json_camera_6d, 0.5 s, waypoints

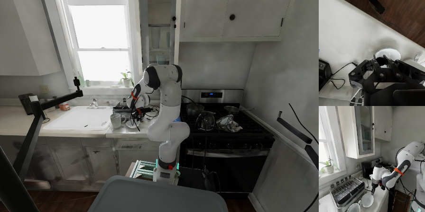R -197 134 1253, -7 83 55, -91 17 -37, 33. Camera 705, 0 -92 -39
{"arm": {"position": [-0.197, 0.134, 1.253], "rotation": [0.399, 0.532, -0.747, -0.914, 0.168, -0.369], "gripper": 0.033}}

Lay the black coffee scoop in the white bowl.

{"arm": {"position": [-0.260, 0.156, 1.278], "rotation": [0.326, 0.582, -0.745, -0.941, 0.129, -0.311], "gripper": 0.000}}
